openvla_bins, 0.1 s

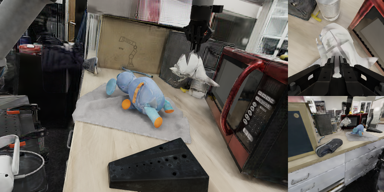R 212 -199 710, -1 86 51, 68 38 -63, 10. Camera 297, 18 -91 -36

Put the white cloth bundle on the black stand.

128 128 128 128 128 128 1
